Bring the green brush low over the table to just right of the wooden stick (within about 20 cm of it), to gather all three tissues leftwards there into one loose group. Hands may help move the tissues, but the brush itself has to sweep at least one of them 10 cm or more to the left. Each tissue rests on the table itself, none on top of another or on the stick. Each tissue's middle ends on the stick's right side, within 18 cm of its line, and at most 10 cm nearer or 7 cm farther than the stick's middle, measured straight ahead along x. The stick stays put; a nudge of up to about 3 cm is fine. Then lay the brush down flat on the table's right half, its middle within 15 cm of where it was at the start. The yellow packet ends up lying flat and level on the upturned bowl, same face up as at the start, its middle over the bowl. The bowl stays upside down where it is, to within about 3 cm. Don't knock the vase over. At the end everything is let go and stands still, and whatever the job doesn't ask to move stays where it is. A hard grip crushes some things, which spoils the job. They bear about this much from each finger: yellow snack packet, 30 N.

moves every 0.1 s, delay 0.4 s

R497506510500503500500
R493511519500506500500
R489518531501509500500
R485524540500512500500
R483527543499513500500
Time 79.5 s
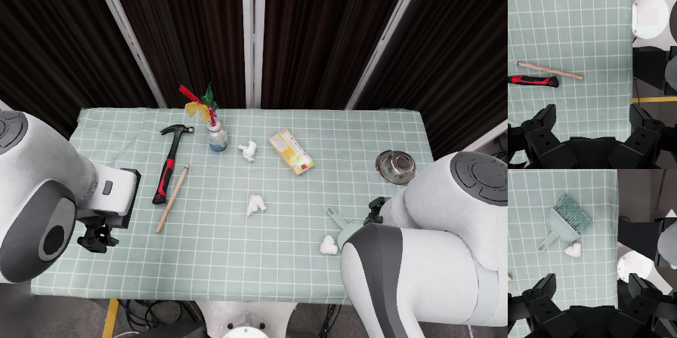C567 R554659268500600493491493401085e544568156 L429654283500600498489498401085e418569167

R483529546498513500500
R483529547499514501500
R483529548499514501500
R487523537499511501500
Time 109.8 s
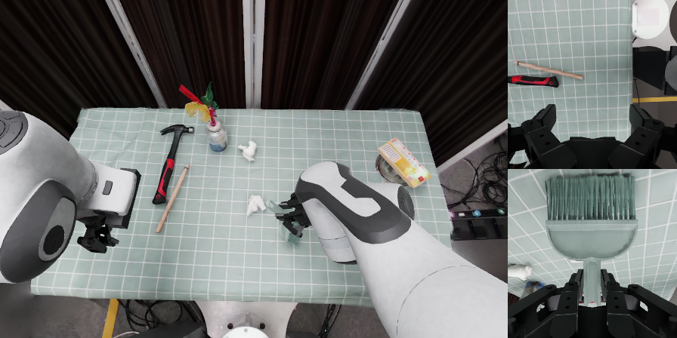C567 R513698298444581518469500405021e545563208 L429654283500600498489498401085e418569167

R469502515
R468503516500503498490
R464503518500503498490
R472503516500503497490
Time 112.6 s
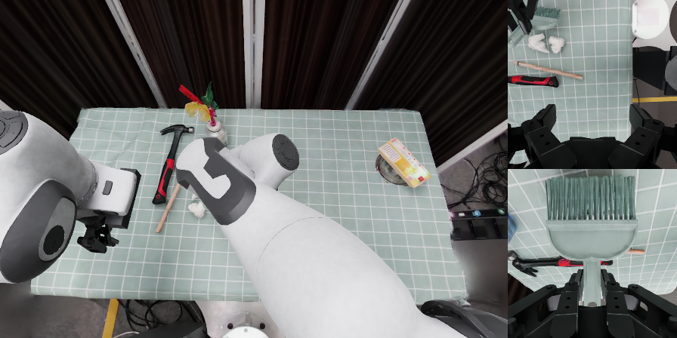C567 R462691316443581514476500403021e526570222 L429654283500600498489498401085e418569167

R531499533501473499490
R530502536501473498490
R529504537501472498490
R528505537501472498490
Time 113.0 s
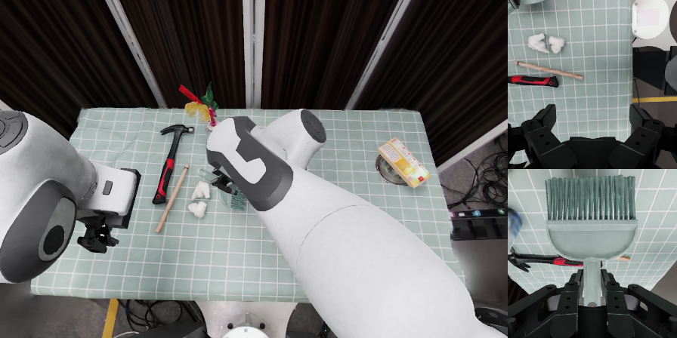C567 R473685318440580501497499400021e532569222 L429654283500600498489498401085e418569167

R528505538501472498490
R530504538501472498490
R531503539501472498490
R531503539501472498490
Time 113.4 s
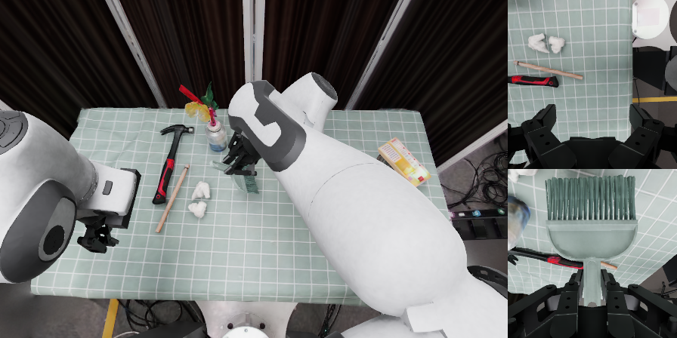C567 R481685325441580484525500403021e532575232 L429654283500600498489498401085e418569167

R530502539501472497490
R528502537501475497490
R524502532501480497490
R522502528502483498490
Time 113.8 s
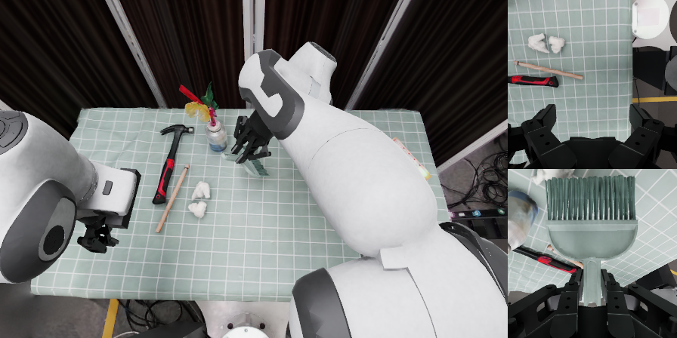C567 R487685333448579469552500414021e531584244 L429654283500600498489498401085e418569167

R521500525502485498490
R520499522501487497490
R519497520501489497490
R518497519501491497490
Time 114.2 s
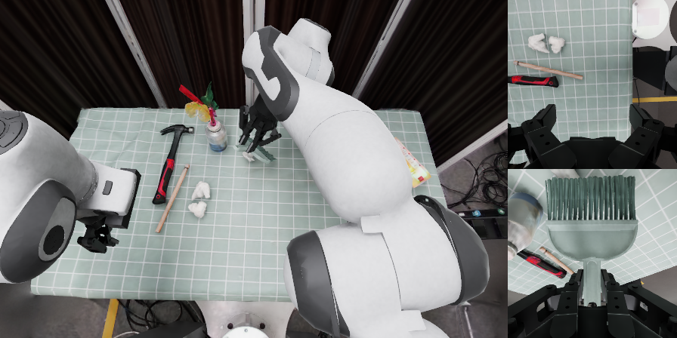C567 R493686340456579457571501429021e532596255 L429654283500600498489498401085e418569167

R518498518502492497490
R519498517502492497490
R518497516502493497490
R516497513502495497490
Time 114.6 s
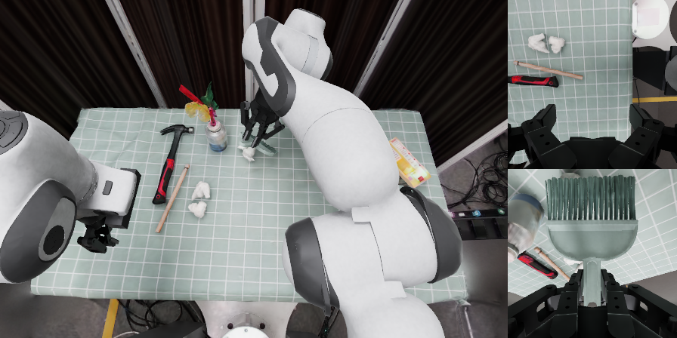C567 R495687344462579452579501439021e533605261 L429654283500600498489498401085e418569167

R515497511502497497490
R514496509502498497490
R513495507501499497490
R513495506
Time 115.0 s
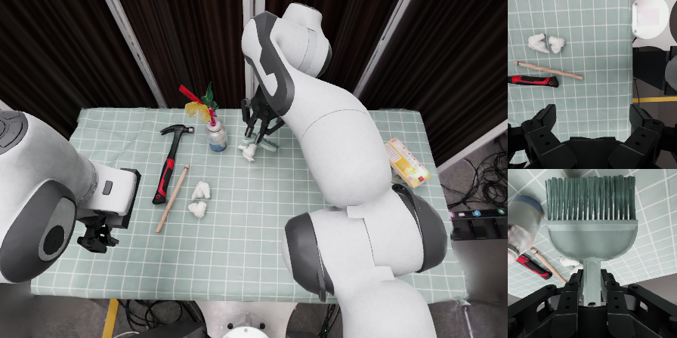C567 R497687346465579450583501444021e533611264 L429654283500600498489498401085e418569167

R513495506
R511496505
R507497503
R502499501
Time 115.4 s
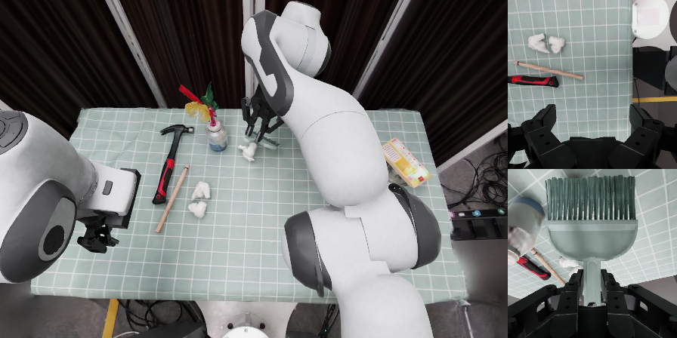C567 R497687348467579449585501447021e534615265 L429654283500600498489498401085e418569167

hold
R497501499
R498501499
hold
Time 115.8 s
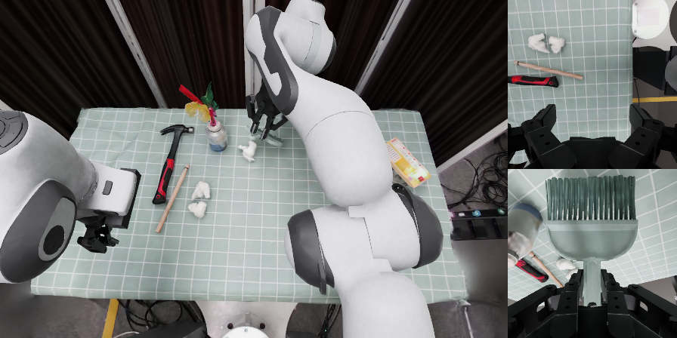C567 R501686349468581450585500447021e535616266 L429654283500600498489498401085e418569167

hold
hold
hold
R499511501
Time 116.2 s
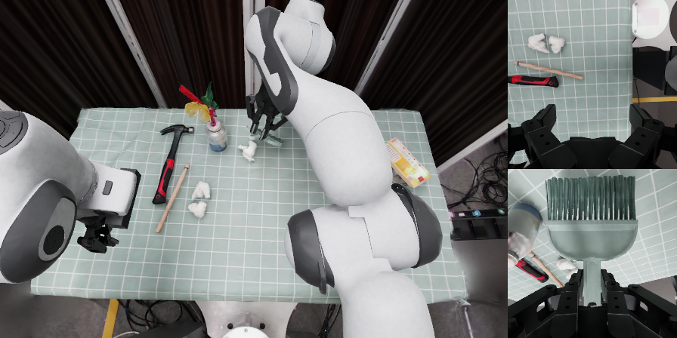C567 R501686349469580450585500447021e535616266 L429654283500600498489498401085e418569167

R498523502501499500490
R495534499
R492542498501498500490
R485534485502498501490
R480522473502498501490
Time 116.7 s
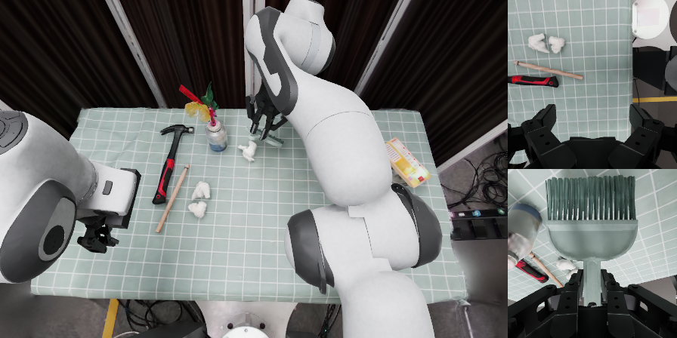C567 R501687349469580449584499447021e535616266 L429654283500600498489498401085e418569167

R481510471503498501490
R481499463503498502490
R482495456503499502490
R482495450
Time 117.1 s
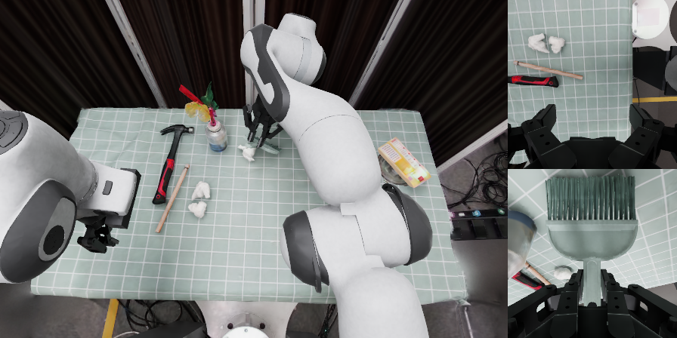C567 R499696348469580448585498447021e533619267 L429654283500600498489498401085e418569167

R487497456
R487498454
R486499453
R483499450502502502490
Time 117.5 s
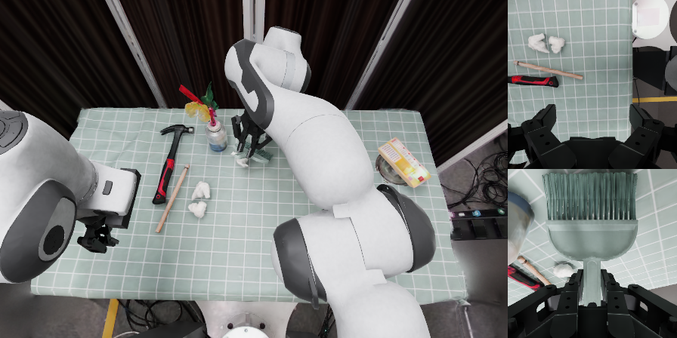C567 R490699340470580448585498448021e529609262 L429654283500600498489498401085e418569167

R487499458502502502490
R485499456502502502490
R483498455502503502490
R481499455502503502490
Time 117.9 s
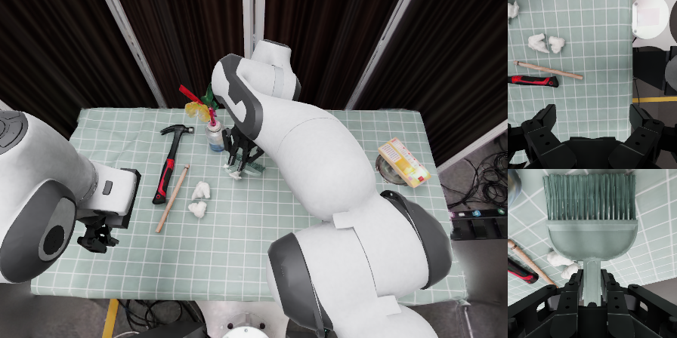C567 R484699329471580448586497448021e526599256 L429654283500600498489498401085e418569167

R482499457502504502490
R485498461502504502490
R497492481502504502490
R508486499502504502490
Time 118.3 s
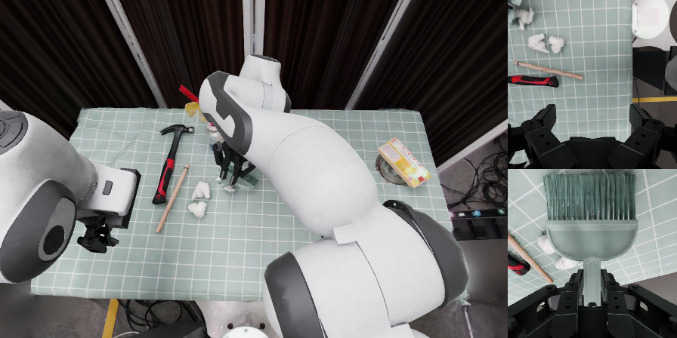C567 R479699319472580448586498449021e525592250 L429654283500600498489498401085e418569167

R520476522502504502490
R530468538501504502490
R539469537503504499490
R545476532505505496490
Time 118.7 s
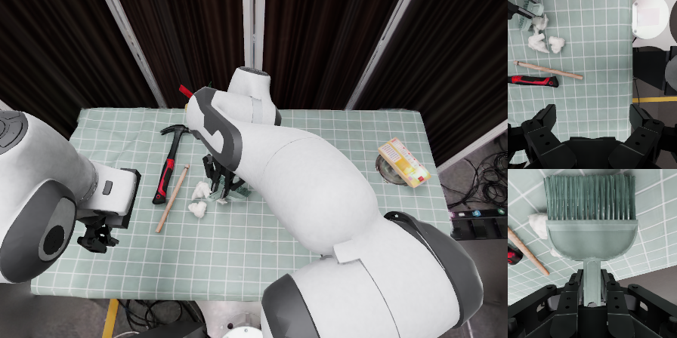C567 R474698311472581448586498450021e524587245 L429654283500600498489498401085e418569167

R534488518504504496490
R533499499505505493490
R535506487507506491490
R536509481509507490490
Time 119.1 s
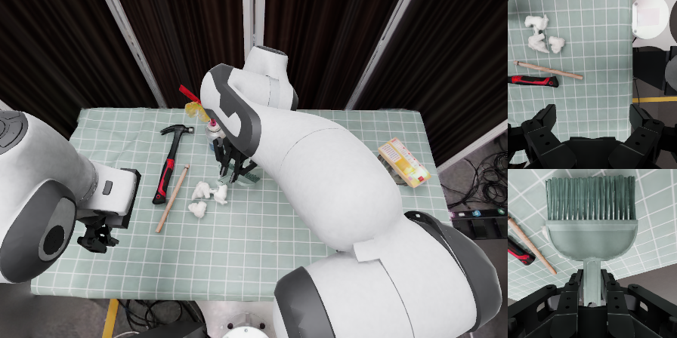C567 R480690319469582451585500447021e527587246 L429654283500600498489498401085e418569167

R540511476512508489490
R543511471513509489490
R542511469513508489490
R543511467514509489490
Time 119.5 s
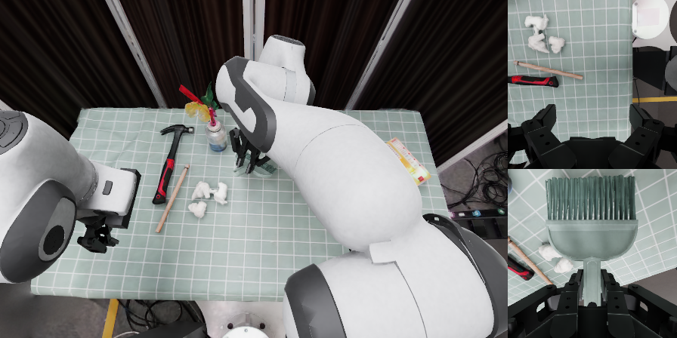C567 R492689325474586457582496442021e530584244 L429654283500600498489498401085e418569167

R544512466514509488490
R542512467514509489490
R543512466514509489490
R544512466514509489490
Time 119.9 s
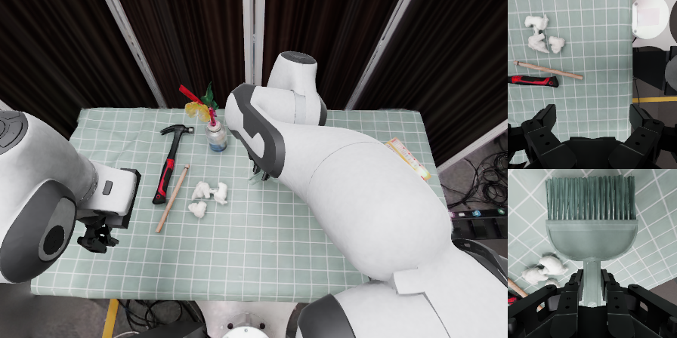C567 R504693321482593468576493436021e532577236 L429654283500600498489498401085e418569167

R542512467513508490490
R541512466513508490490
R541512467514508490490
R538512468514508491490
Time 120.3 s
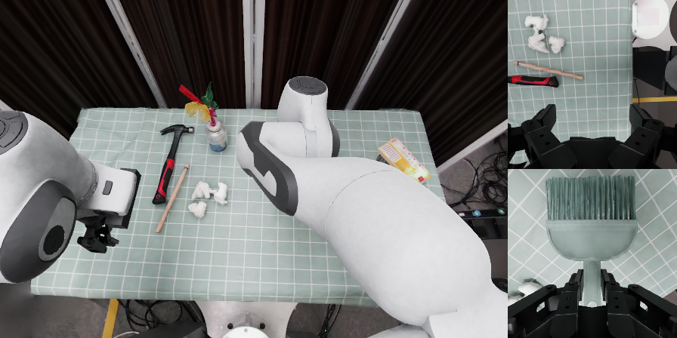C567 R516697316493598481570491429021e535571228 L429654283500600498489498401085e418569167

R538512467514508491490
R538513466514508491490
R535512467513508492490
R530512468512507494490
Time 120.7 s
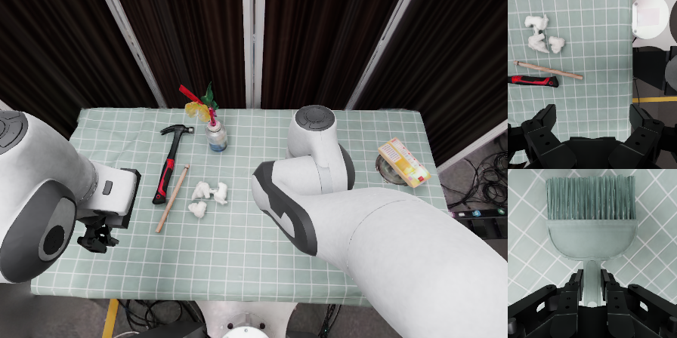C567 R529701310506600493562491422021e538568221 L429654283500600498489498401085e418569167

R524510471510506496490
R519508474509505498490
R515507477508504499490
R511506479506504500490
